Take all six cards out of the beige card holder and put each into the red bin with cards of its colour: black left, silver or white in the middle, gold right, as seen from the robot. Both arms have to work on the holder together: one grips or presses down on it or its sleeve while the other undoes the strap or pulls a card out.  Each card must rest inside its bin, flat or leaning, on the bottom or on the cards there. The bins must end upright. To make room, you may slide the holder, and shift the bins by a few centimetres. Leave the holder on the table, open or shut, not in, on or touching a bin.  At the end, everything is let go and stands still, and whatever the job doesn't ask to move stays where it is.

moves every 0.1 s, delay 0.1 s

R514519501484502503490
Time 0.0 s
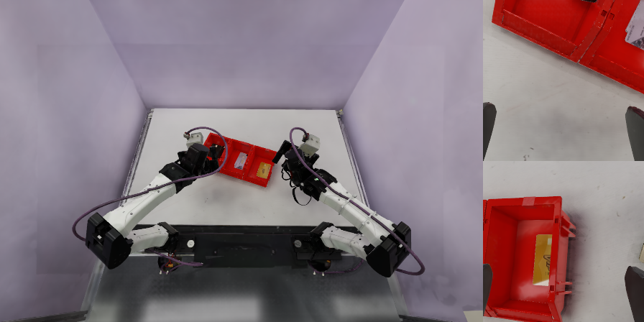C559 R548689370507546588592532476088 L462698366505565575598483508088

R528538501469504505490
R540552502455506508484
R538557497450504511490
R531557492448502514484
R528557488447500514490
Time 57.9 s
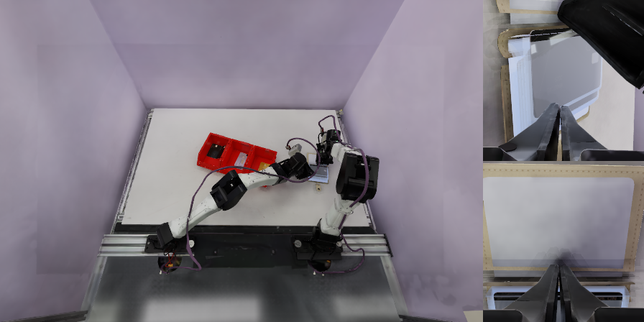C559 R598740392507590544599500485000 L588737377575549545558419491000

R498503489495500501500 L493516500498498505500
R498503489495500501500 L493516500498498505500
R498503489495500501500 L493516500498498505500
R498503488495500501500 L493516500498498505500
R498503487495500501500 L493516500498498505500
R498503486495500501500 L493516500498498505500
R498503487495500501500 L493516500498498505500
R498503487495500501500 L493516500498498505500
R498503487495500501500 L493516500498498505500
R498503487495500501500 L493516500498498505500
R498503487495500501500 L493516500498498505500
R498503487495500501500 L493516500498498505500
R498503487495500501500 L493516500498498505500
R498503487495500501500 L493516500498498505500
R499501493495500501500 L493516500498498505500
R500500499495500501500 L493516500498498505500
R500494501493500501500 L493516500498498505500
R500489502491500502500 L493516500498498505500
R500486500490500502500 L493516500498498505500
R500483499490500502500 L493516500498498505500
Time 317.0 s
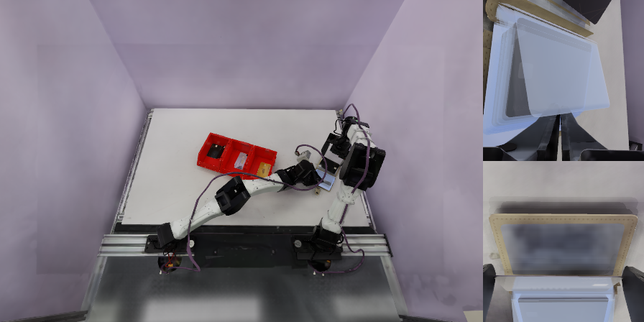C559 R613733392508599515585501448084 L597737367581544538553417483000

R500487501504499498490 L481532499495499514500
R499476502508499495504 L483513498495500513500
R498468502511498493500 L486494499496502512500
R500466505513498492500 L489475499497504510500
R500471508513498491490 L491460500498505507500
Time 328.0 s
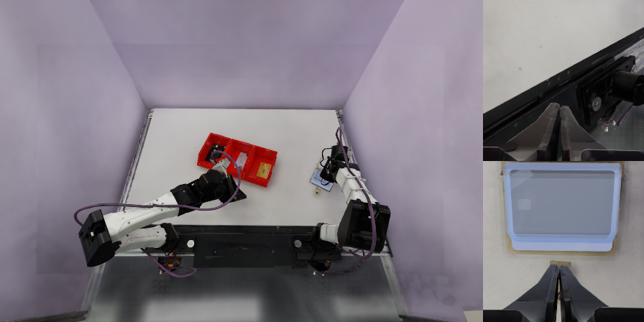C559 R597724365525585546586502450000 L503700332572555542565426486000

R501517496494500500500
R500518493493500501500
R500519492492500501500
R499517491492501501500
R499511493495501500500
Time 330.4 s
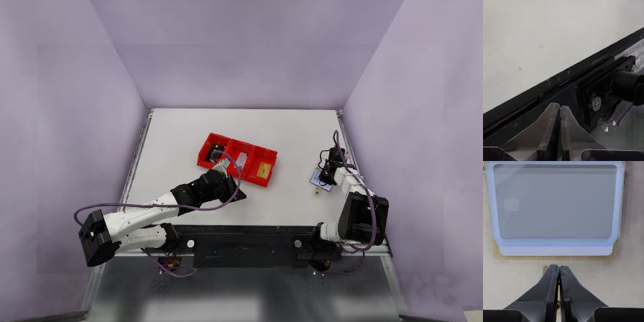C559 R597731363525588541586500449000 L503700332572555542565426486000

R502512507
R502513507
R502511507
R502507507
R502504506
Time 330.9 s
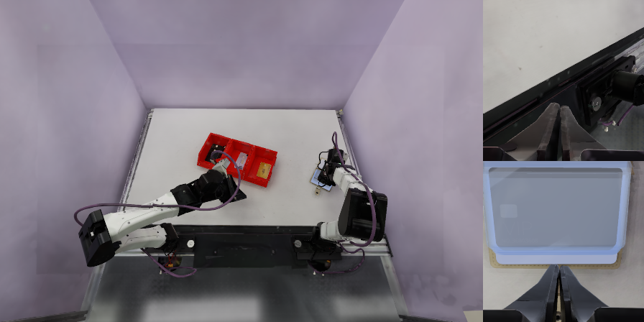C559 R597734364525588541586499449000 L503700332572555542565426486000

R502504505
R502504504
R501504504
R501504503
R501502502
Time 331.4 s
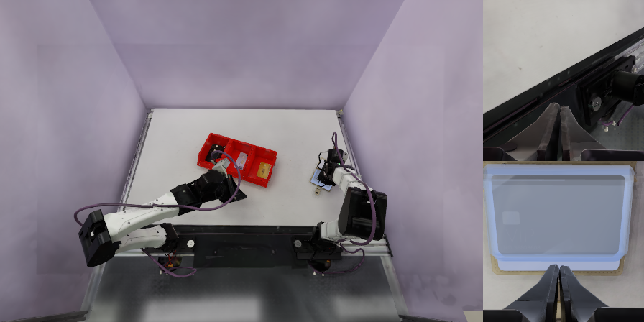C559 R598735365525587542586500449000 L503700332572555542565426486000

hold
hold
hold
hold
hold
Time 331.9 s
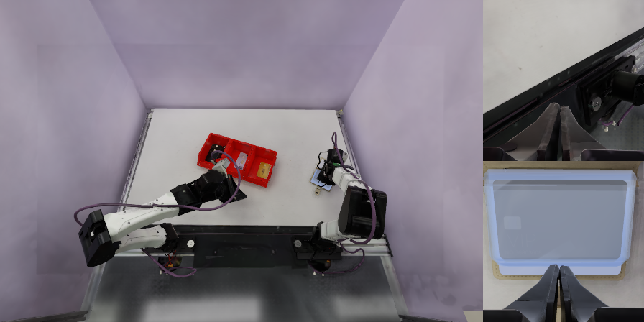C559 R598735365525587543586500449000 L503700332572555542565426486000

R500503499498500501500
R499507498497500502500
R499506498497500502500
R499506500497500502500
R499504501498500502500
R500503503
R501500506
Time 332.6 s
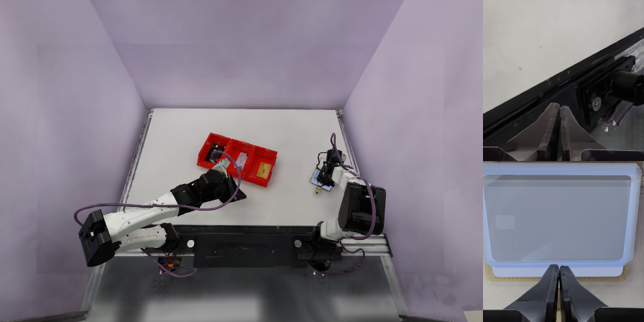C559 R598738364524589539586499449000 L503700332572555542565426486000

R503497508
R504495511
R503494511
R503494511
R503494511
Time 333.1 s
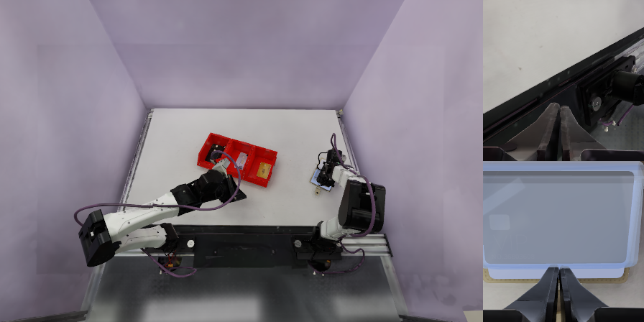C559 R598739364523590537586499449000 L503700332572555542565426486000

R503494510
R503494510
R503494510
R503494511
R503494510
R502494509
R502495508
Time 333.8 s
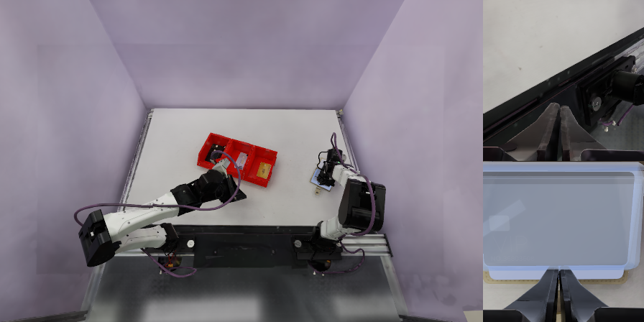C559 R598739365523590537586499449000 L503700332572555542565426486000

R501496506
R500497504
R499498502
hold
R499500498
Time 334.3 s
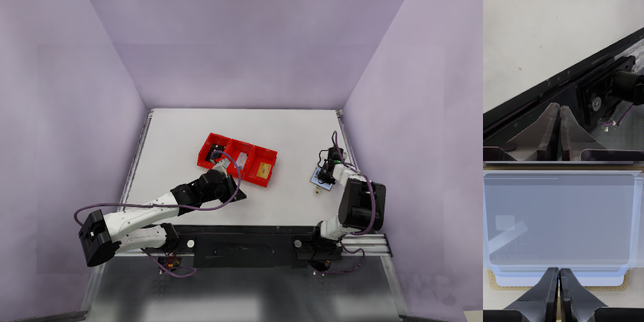C559 R599738367523589540586500449000 L503700332572555542565426486000

R499501497
R499501497
R499501497
R499501497
R499501497
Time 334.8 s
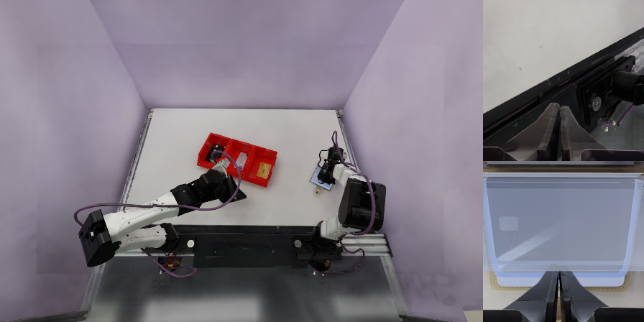C559 R599738367523589540586500449000 L503700332572555542565426486000

R499501497
R499501497
R500501497
R500501497
R500501497
R500493499503500498500
R501486501507500496500
R506485509508500495500 L519502518500501499500
R512487517508500495500 L539503535500502498500
R518494527506501495500 L557503551500504497500
R523496535506501494500 L565500558501505495500
R527496543508501494500 L564494556503506493500
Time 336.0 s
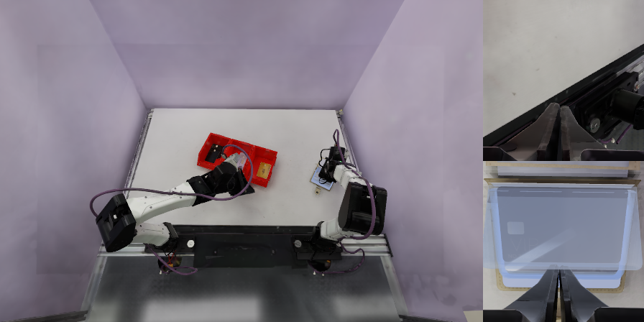C559 R600735370525586544586501450000 L514705342569560540569428490000

R528495545509500494500 L566483555505507490500
R528495546509500494500 L566484555505507490500
R528495547508500494500 L563491555504507492500
R515492528497500501540 L561497553502507494500
R503488508486500508540 L559499552502507495500
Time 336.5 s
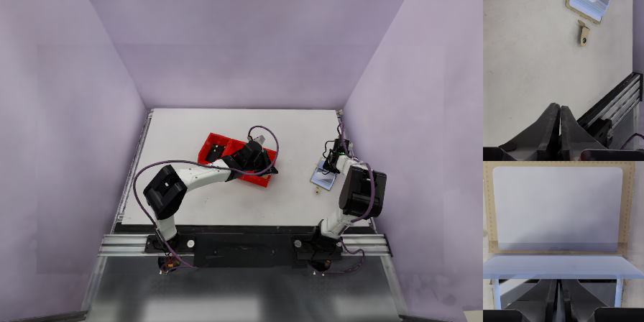C559 R608735383528583548586500449004 L540705364574555538563424487000

R494489492480500512540 L557503544501507496500
R489496480477500513527 L554508535499507497500
R487510474476500512531 L550517518498506500500
R488517474477501510521 L549522506498505501500
R491516480481501507514 L548529489498503502500
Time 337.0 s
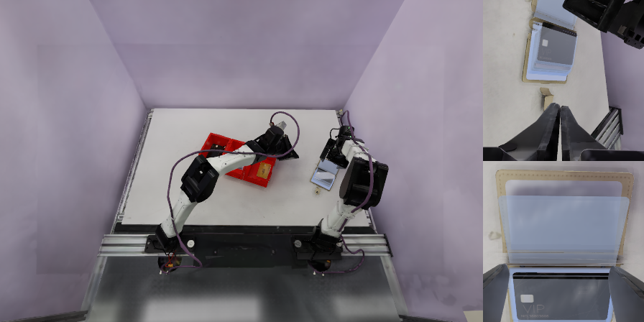C559 R609730385520592533586500450069 L563707383580549536557420482000

R494512485484502506508 L551531477498503502500
R495509489486502505514 L551533470498501502500
R496508491486502504509 L551533472
R496507492489502503506 L541532480
R497505492492502503500 L533530488498497501500
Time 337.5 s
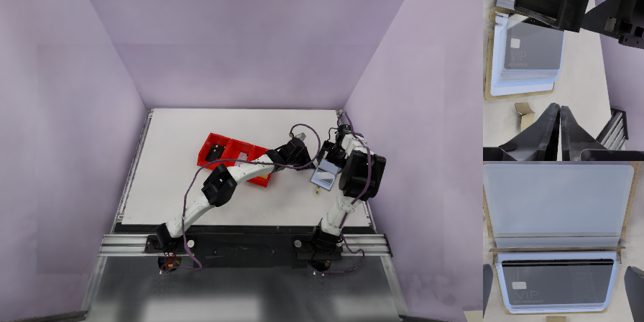C559 R607734382514598517587496450088 L585718373581550530557420479000

R497503493495502502500 L520530495498496502500
R498502496497502501500 L513527499499497502500
R499502498498502501500 L509526500499497502500
R499502498498502501500 L509525500
R499502499 L506517501
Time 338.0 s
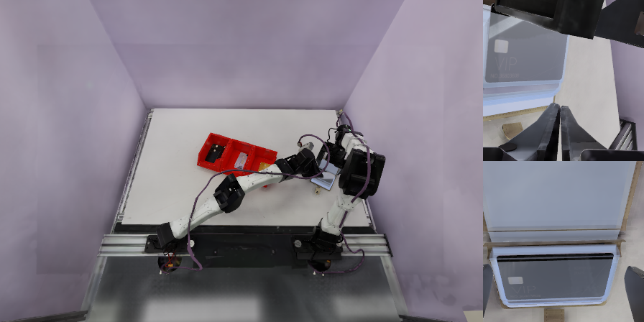C559 R607734380513598512587495450088 L594728369581550531557420480000

R499502499 L503513499
L500508498
hold
hold
L499502501
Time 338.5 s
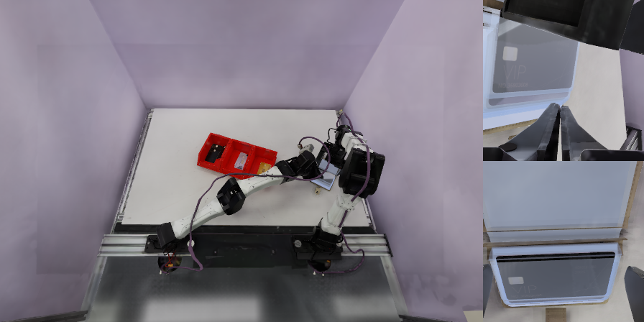C559 R607735380513599511586495449088 L595731369580551532558421481000

L499502501
L500502500
L500502500
L500502500
hold
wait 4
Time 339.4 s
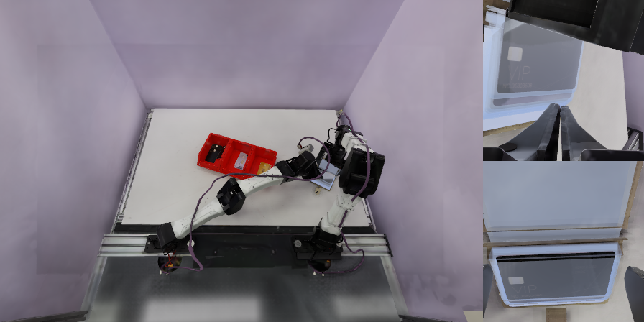C559 R607735380513599511586495449088 L595732370579551532559421482000

hold
hold
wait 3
R501500501 L499501502500500499500
R502501502 L499502504501499497500
R503501503 L498504506501498496500
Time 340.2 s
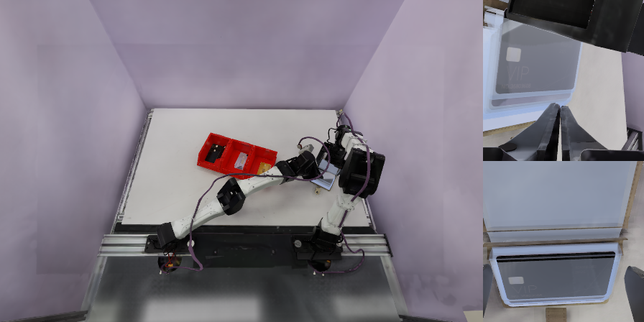C559 R607735380513599511586495449088 L595733369579552532559421482000

R503502503 L498493509502498494500
R503504503 L499481512505497493500
R503504502499500499500 L499482513505497493500
R504504503 L499482510504497494500
R504503503 L498483509503498495500
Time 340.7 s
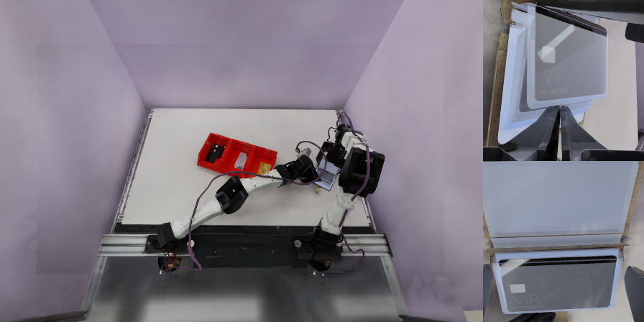C559 R607735381513599511586495449088 L595738369581549533556419482000

R505503502 L497483508503498497500
R505503502 L497483508502498498500
R505503501 L496483508502498499500
R504502501 L496483507502498499500
R503502500 L496484507
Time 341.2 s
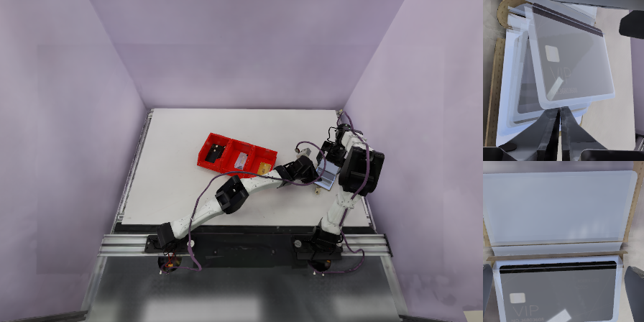C559 R608736382513599511586495449088 L595738370582547534554418482000

R503501499 L497484507
R503501499 L500484506502499498500
R503501499 L501489503
R503502499 L502494500
R502502499 L502497498
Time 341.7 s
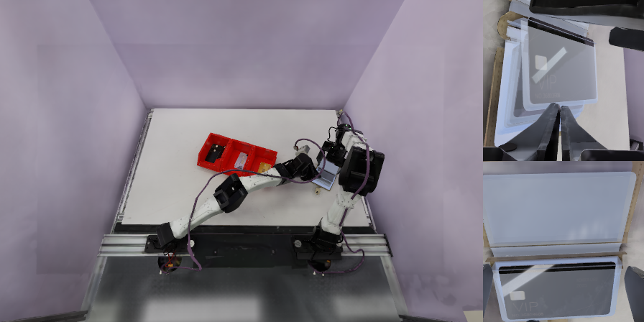C559 R608736382513599511586495449088 L594735372581546536555418482000

R502501500 L502498498
L502498498
L502498498
L502497498
L502497498
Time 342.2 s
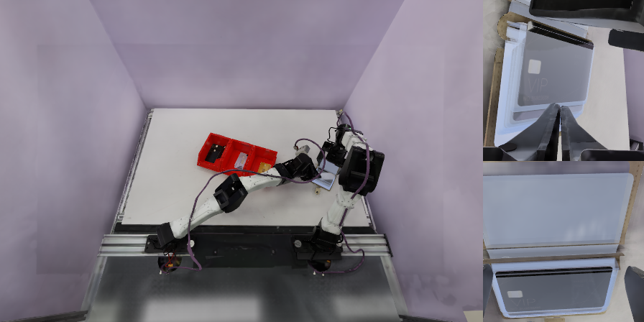C559 R608736382513599510586494449088 L594735372581546537555418482000

L502498498
L502498498
L501498499
hold
hold
hold
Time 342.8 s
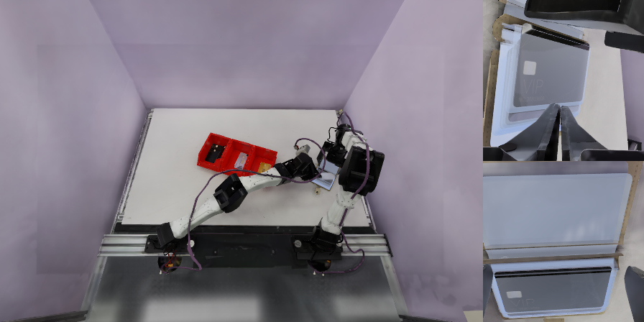C559 R609736382513599510586494449088 L594734372581546537554418482000

L500503500
L500505500
L501508501
L501509501
L500514501
L499523500
L498530499
L497536499
L495543498498500503500
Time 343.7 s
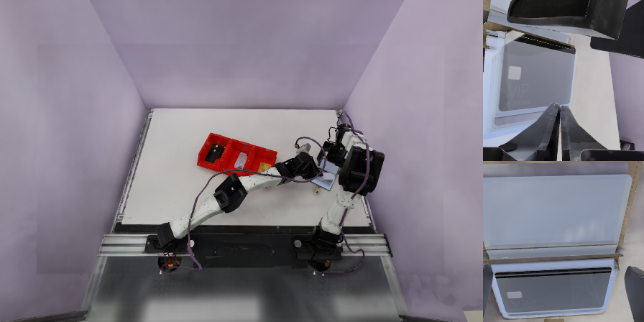C559 R609736382513599510586494449088 L595731373583542537552417480000

L494549498497500504500
L492552497497500506500
L492552496496501507500
L491556495496501508500
L490558495495500509500
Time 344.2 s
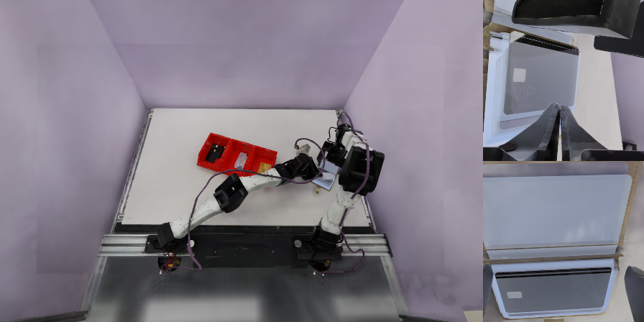C559 R609736382513599510586494449088 L595733373583541538551416479000

L489560495495500509500
L488561494495500510500
L488562494494500510500
L488561494494500510500
L488560494495500509500
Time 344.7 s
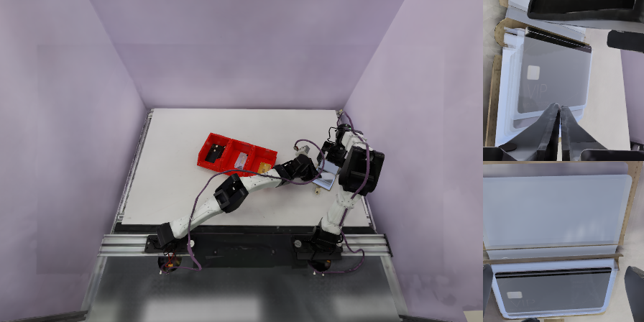C559 R609736382513599510586494449088 L595736373582543537552417480000

L489557495495500509500
L489555495495500509500
L490551495495500508500
L490551495495500508500
L490552495495500508500
L490551495495500508500
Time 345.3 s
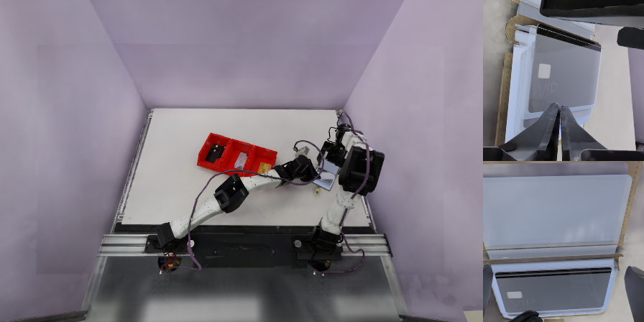C559 R609736382513599510586494449088 L594737372582544537553418480000

L490550495495500508500
L488550495495500509500
L487549495494500511500
L486549495494499512500
L486549495494499512500
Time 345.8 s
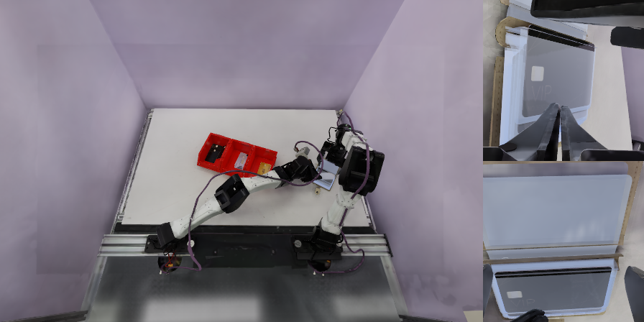C559 R609736382513599510586494449088 L596737372584540536549416478000

L486549495494499512500
R500501500 L486549495494499512500
R500503500 L485549495494499512500
R500504500 L485549495494499512500
R499505499 L485549495494499512500
R499506498 L485549495494499512500
R499507497 L485549495494499513500
R499508496 L485549495494499513500
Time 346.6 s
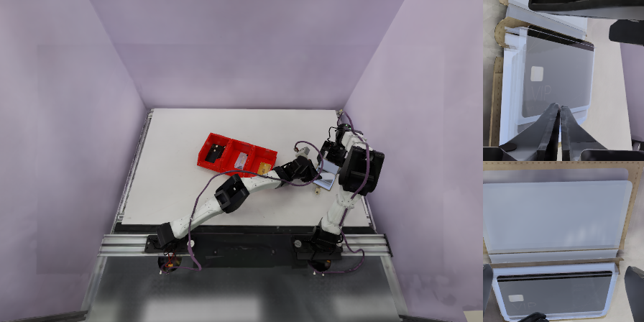C559 R609736383514598512586494449088 L596737372584540536549416478000

R498509495 L485549495494499513500
R498509494 L485549495494499513500
R498508493 L485549495494499513500
R497507492 L485549495494499513500
R497507491 L485549495494499513500
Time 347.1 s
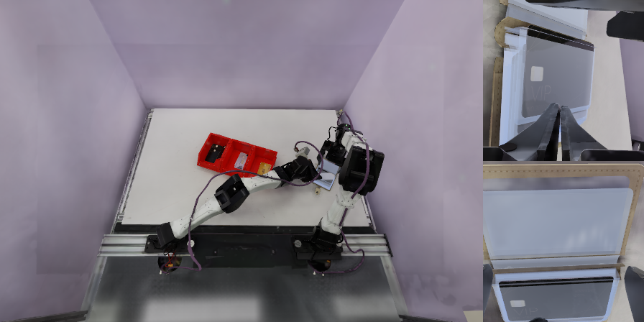C559 R609737384514598513586494449088 L596737372584540536549416478000

R496507490 L485549495494499513500
R497506490 L485549495494499513500
R497503493 L485549495494499513500
R498500496 L485549495494499513500
R498500496 L485549495494499513500
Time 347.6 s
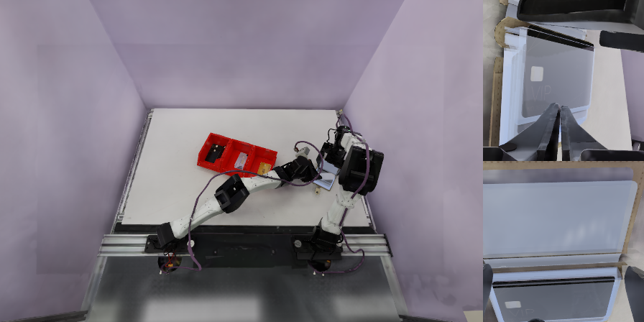C559 R609739382514599511586494449088 L596737372584540536549416478000

R498499495 L485549495494499513500
R498499495 L485549495494499513500
R498498494 L485549495494499513500
R498498494 L485549495494499513500
R497497493 L485549495494499513500
